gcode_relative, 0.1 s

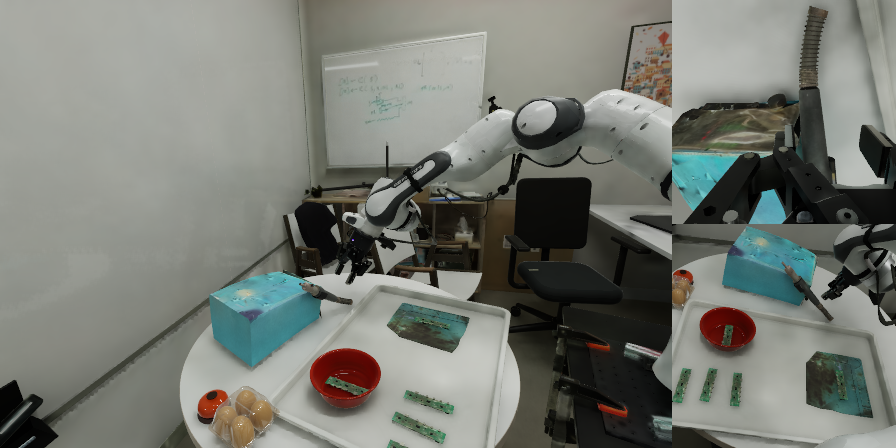R 795 -89 140, 38 28 -88, -88 39 -26, 54. Camera 302 740 590, 50 -82 -27, -86 -51 -5

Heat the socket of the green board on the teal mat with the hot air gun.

G91 G1 X4.2 Y1.9 Z-8.1 A0.0 B-0.3 C0.7 S54.2
